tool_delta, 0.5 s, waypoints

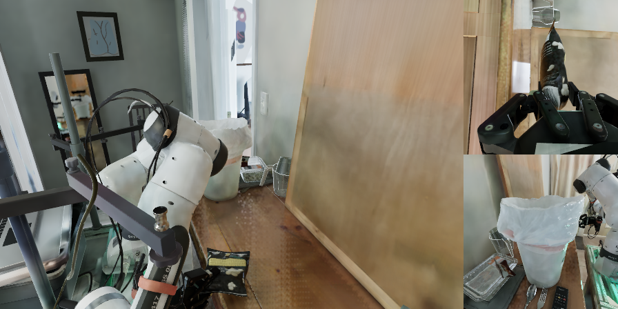R -43 564 546, 69 2 72, 2 -100 1, 40. Camera 635, 0 37 93, 100 0 0

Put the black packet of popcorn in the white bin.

R531551601505549530501
